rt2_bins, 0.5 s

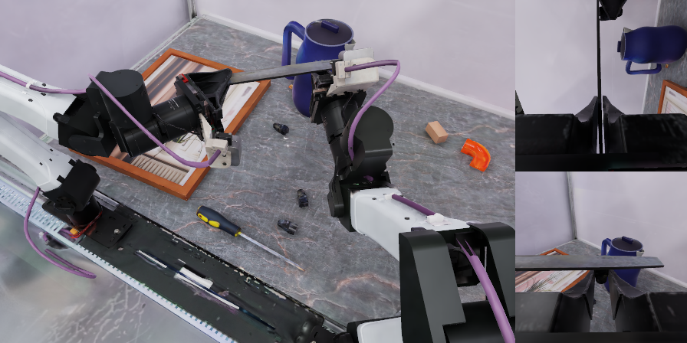R 329 -48 286, 74 62 27, 63 -77 4, 19. L 224 76 302, 89 -45 1, 1 0 -100, 5. Camera -205 -227 716, 54 31 -78, 50 -87 0

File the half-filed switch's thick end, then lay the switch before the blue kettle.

0 100 158 128 128 128 152 255 128 128 128 128 128 128 255
